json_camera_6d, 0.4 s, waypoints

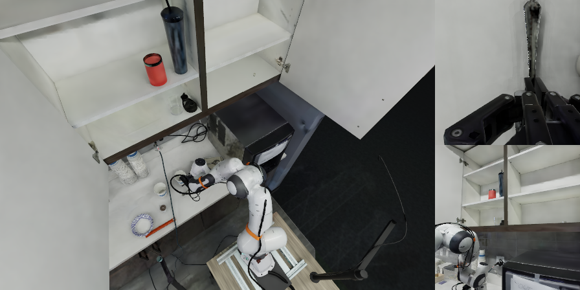R -193 316 1584, -24 61 75, -68 -66 32, 7. Camera 1530, 0 -56 -83
{"arm": {"position": [-0.193, 0.316, 1.584], "rotation": [-0.694, 0.434, -0.575, -0.678, -0.662, 0.320], "gripper": 0.007}}

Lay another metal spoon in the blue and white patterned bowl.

{"arm": {"position": [-0.285, 0.374, 1.469], "rotation": [-0.597, 0.407, -0.691, -0.744, -0.603, 0.287], "gripper": 0.000}}
